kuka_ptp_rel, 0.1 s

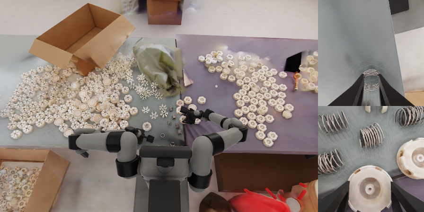R joints -51 48 -78 -79 32 3 -34, 442 -153 31, 14 56 -82, 97 -24 0, 52. L joints -42 68 -85 -128 -19 38 -45, 259 161 28, -2 -9 -100, -97 26 -1, 19. Camera -188 19 1233, 52 1 -85, 3 -100 0

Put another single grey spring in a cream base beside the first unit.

R: PTP_REL {A1 -1.92, A2 1.23, A3 -0.61, A4 -2.54, A5 1.24, A6 1.49, A7 -0.11}
R: GRIP(43.4)
L: PTP_REL {A1 -0.91, A2 0.65, A3 0.12, A4 -0.91, A5 0.42, A6 0.03, A7 -0.77}
L: GRIP(12.3)
